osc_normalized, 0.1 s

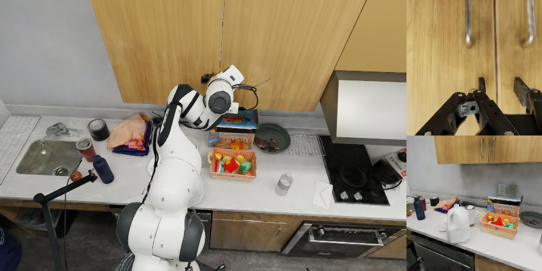R 721 114 691, 84 34 -42, -37 93 1, 44. Camera -104 -195 1374, 58 26 -77, 42 -91 0

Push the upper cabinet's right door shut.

[-0.044, -0.016, 0.021, 0.000, 0.000, 0.000, -0.92]
